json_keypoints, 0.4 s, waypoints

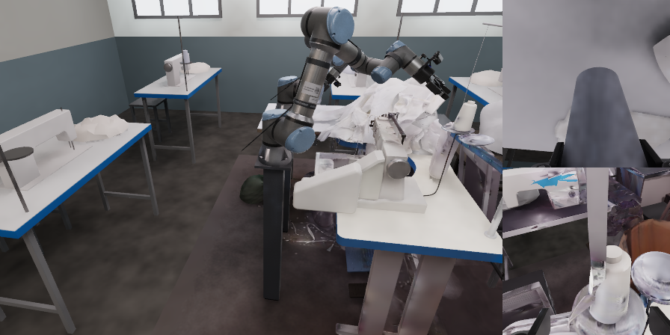R 723 -126 407, 76 -30 -58, -37 -93 -2, 87. L 190 938 110, -62 -20 -76, 30 -96 1, 69. Camera 144 -1607 812, -17 86 -48, 98 18 -2
{"right": {"points": [632.1, -90.7, 476.7, 743.3, -76.8, 408.1, 703.3, -176.0, 406.4]}, "left": {"points": [263.9, 961.0, 201.1, 203.0, 895.3, 109.9, 176.8, 979.9, 109.3]}}

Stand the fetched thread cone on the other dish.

{"right": {"points": [620.3, -51.2, 556.0, 713.5, -15.8, 470.3, 684.0, -119.1, 463.1]}, "left": {"points": [288.3, 833.5, 326.1, 270.6, 792.2, 212.2, 250.0, 836.3, 209.9]}}
